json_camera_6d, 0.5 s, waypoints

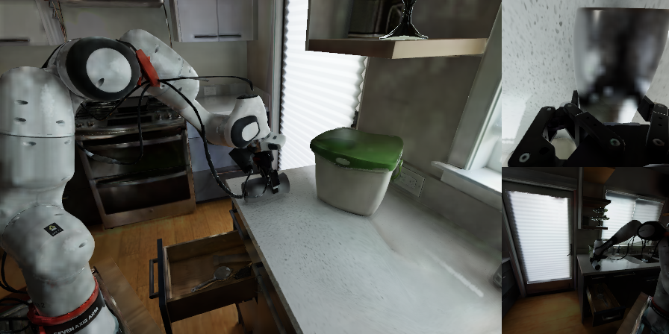R 73 73 979, 24 84 49, -36 -39 85, 76. Camera 550, -1 -89 -45
{"arm": {"position": [0.073, 0.073, 0.979], "rotation": [-0.901, 0.382, -0.206, -0.359, -0.392, 0.847], "gripper": 0.076}}

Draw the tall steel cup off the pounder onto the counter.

{"arm": {"position": [0.073, 0.075, 0.987], "rotation": [-0.899, 0.387, -0.204, -0.367, -0.412, 0.834], "gripper": 0.036}}
